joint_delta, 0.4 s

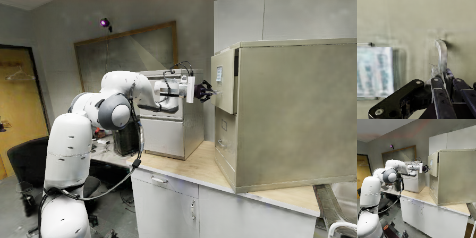R joints -21 14 22 -84 -93 128 4, 779 -183 534, 61 -78 -13, -8 10 -99, 11. Camera -173 -551 640, 81 54 -24, 54 -84 -5

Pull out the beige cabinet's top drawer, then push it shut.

R532370531344528438548489
